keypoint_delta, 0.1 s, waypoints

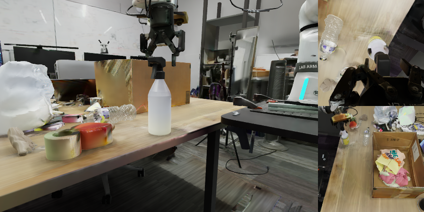R 9 -21 598, 1 100 -2, 92 -2 -39, 70. Camera 199, 0 18 98, 100 0 0

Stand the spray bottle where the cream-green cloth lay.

R497504496552498481443501528
